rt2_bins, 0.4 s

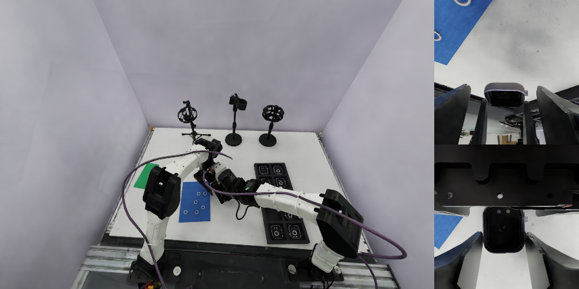R 286 40 94, 53 43 -73, 63 -77 1, 43. L 313 64 82, -12 -8 -99, 64 -77 -1, 70. Camera -77 43 832, 66 2 -75, 0 -100 -3

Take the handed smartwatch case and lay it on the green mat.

0 128 128 128 128 128 128 255 128 128 128 128 128 127 52
